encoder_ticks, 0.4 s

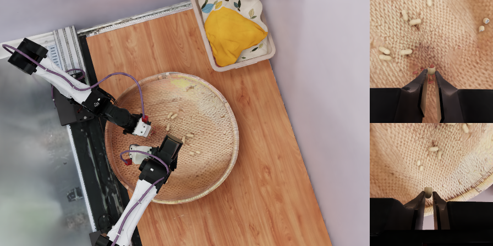R joints 45 100 95 -67 -7 -112, 292 -29 191, 10 30 -95, 36 88 31, 12. L joints -48 62 26 3 -7 -4, 222 81 104, 63 -55 -55, -65 -76 1, 12. Camera 282 -125 1493, 6 14 -99, 96 -28 2
2563,3189,3124,1284,1966,777,12,1498,2753,2343,2087,1974,2003,12

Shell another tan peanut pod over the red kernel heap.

2493,3217,3080,1217,1868,779,9,1475,2942,2513,1792,1864,1763,8
